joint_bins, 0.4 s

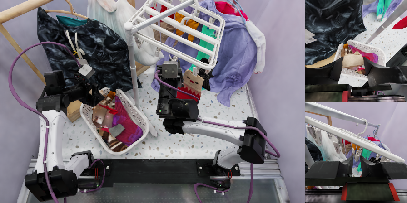R joints 67 86 68 76 67 -65, 281 -64 442, 94 -14 32, -20 -96 17, 23. L joints 10 59 62 -46 40 24, 276 254 244, 66 -54 -52, -58 -81 11, 69. Camera -165 16 957, 49 -1 -87, 0 -100 1

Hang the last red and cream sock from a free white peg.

128 135 135 129 128 127 36 137 120 131 123 152 131 173
